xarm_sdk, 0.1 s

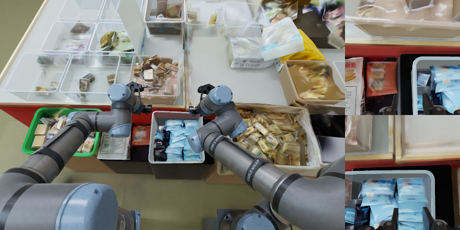R 513 -140 147, 26 15 -95, 0 -99 -15, 35. L 512 145 153, 27 -14 -95, 0 -99 14, 36. Camera 37 -8 999, 48 0 -88, 2 -100 1
right.set_servo_cartesian([513.2, -139.5, 147.3, -171.0, -15.1, -2.4])
right.set_gripper_position(343)
left.set_servo_cartesian([512.2, 145.0, 153.1, 171.6, -15.7, 2.1])
left.set_gripper_position(346)

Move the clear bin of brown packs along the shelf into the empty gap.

right.set_servo_cartesian([529.9, -130.4, 159.4, -171.4, -14.7, -2.4])
right.set_gripper_position(347)
left.set_servo_cartesian([528.0, 157.9, 163.0, 171.6, -15.0, 2.2])
left.set_gripper_position(347)
